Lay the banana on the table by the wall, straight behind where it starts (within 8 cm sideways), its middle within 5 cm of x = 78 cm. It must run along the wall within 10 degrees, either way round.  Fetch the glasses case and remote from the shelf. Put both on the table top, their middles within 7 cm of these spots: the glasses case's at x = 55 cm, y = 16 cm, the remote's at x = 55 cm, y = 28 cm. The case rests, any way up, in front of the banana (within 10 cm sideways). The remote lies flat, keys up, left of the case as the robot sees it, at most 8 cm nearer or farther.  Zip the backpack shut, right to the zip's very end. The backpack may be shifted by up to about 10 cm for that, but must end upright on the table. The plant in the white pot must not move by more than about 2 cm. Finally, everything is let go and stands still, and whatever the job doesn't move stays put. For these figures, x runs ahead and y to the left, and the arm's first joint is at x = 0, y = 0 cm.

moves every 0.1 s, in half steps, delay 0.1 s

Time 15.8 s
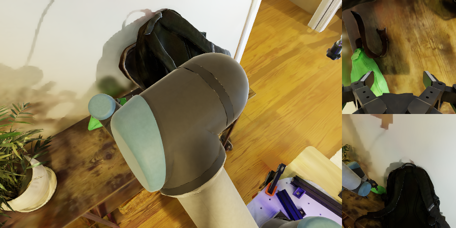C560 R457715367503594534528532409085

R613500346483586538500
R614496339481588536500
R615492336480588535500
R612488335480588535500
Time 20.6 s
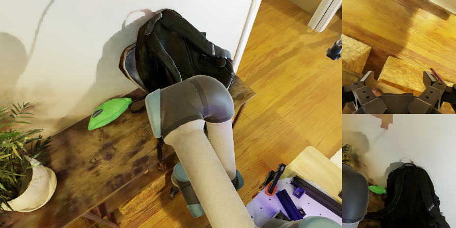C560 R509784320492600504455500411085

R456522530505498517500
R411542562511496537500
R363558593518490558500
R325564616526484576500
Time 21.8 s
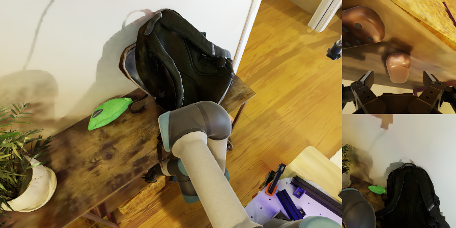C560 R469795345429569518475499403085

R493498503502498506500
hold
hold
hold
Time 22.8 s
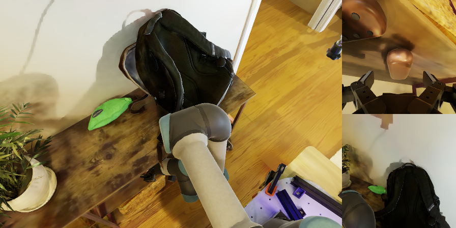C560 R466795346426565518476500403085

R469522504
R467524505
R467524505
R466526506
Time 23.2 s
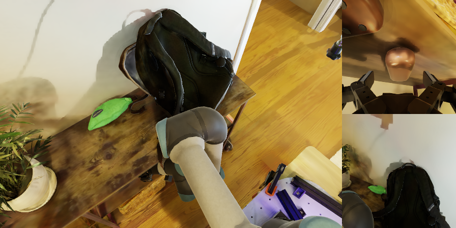C560 R462797347426565519476500403085

R467524505499502498500
R471522504
R475520502
R482516499499500498460
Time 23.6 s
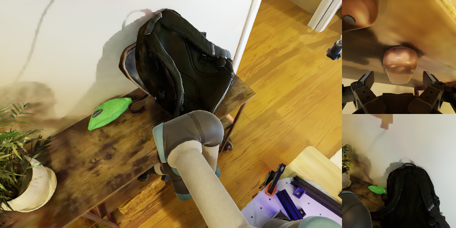C560 R458800348426565519475501403085

R488512498497500499460
R495508498497500499460
R498506496
R498506496497500499460
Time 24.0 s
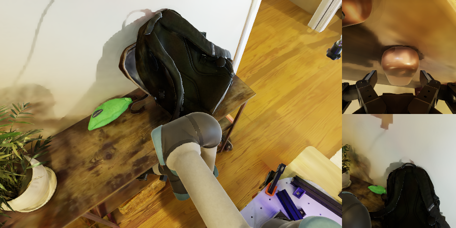C560 R457801348427565520475500403067

R498504496499500498460
R498504496499500498460
R500504496499500498460
R500500500500500500460
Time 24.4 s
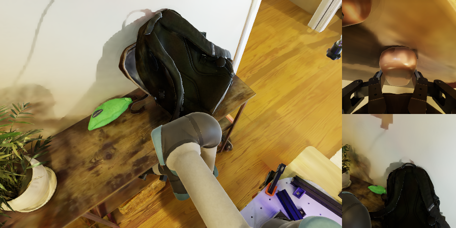C560 R457801348427565519475500403047

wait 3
R508492494
R516484491
R522476486
R526468485
R529462486
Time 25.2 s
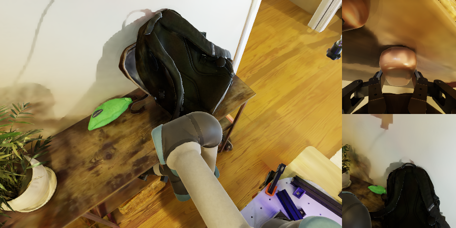C560 R458800347427565519475500403047

R529460486
R522466491
R514474496
R507482501
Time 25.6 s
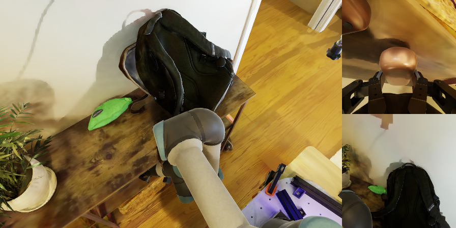C560 R462797344427566519475499403047

R502486504
R501490506
R501490506
R501492506
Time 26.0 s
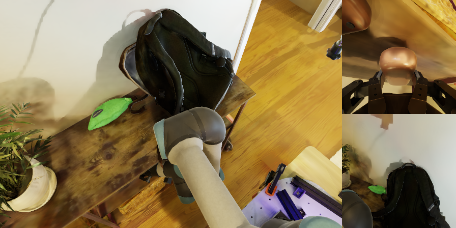C560 R462796344427565519475499403047

R500494504
R499496503
hold
hold
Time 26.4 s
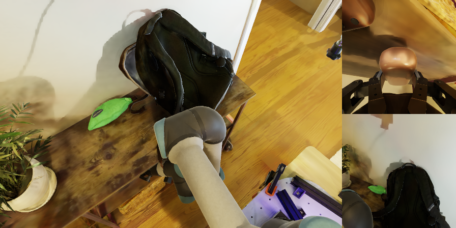C560 R462795345427565519475500403047

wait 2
R506500489
R513498479
R520496470499502498490
R524494464
R526494459
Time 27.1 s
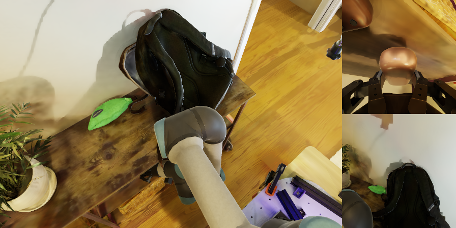C560 R463794343427565520474500403047

R528494458499504498490
R530496457
R530496457
R529494455497504493490
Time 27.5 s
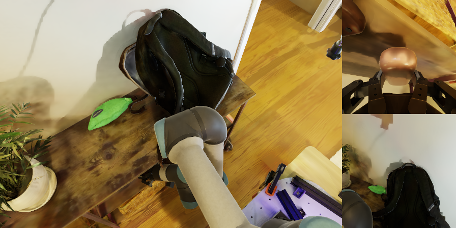C560 R466793339427565521474501404047

R526492454495504489490
R525490452493504483490
R522488454492504482490
R520486455493502479490
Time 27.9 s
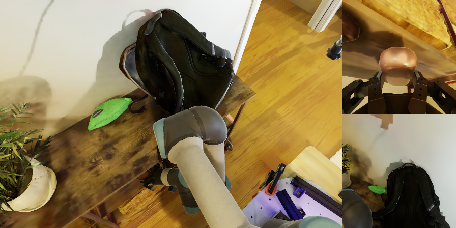C560 R469792333430568521472500404047

R520484455493502479490
R515488463495502483490
R515486463494502481490
R513484464492502477490
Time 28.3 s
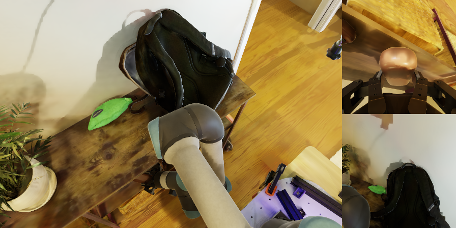C560 R471790329436574520471501404047

R514482461492502475490
R513478460490502472490
R513482464490502476490
R514480466490504476490
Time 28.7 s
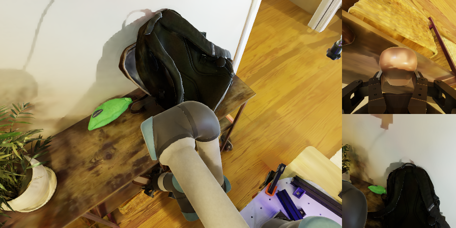C560 R473787325443580518471501404047

R514478466489504474490
R514474466490504472490
R513470464490504472490
R513474469491504473490
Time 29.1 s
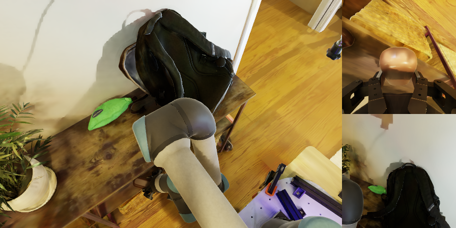C560 R474784321452586516469500405047

R513472469492504475490
R515470470490506476490
R515468470490506476490
R517466469490506476490
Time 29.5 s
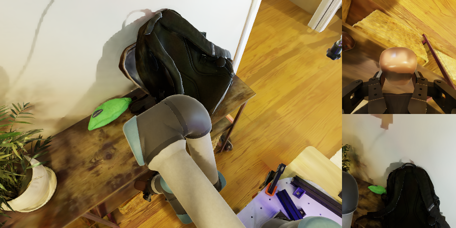C560 R475781318461591514467500405047

R517464469490506476490
R515470474491506480490
R514468477492506482490
R514466477492506482490
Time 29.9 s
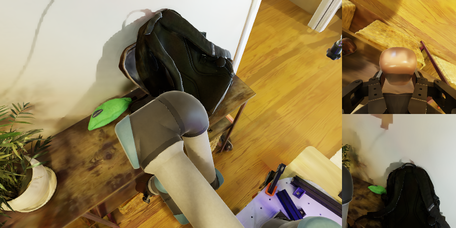C560 R477776315470595511465500406046

R516464476492506482490
R516462476492506482490
R518460475492506482490
R518458475492506482490
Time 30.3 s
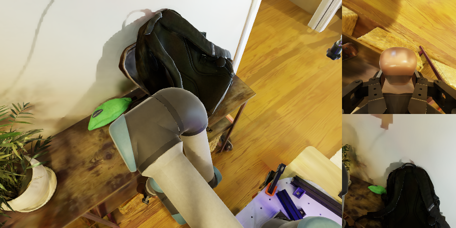C560 R478772312477597509463500407046

R518458475492506482490
R517458478493506483490
R517458480494506485490
R518458481495506487490
